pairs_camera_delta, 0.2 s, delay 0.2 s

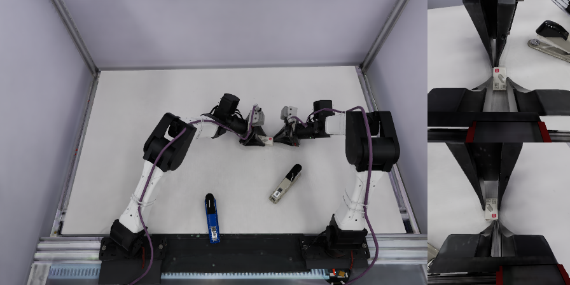R 230 -16 1089, -88 5 48, 20 -86 47, 8. L 183 -12 1089, 95 28 15, -18 85 -49, 32. Camera 963, -3 -49 -87

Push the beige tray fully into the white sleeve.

R: position x=-4 y=+8 z=-2 rotation rx=-1.0 ry=+0.6 rz=-0.2 grip=+1 | L: position x=+3 y=+0 z=+1 rotation rx=+0.5 ry=-0.9 rz=-0.3 grip=-3
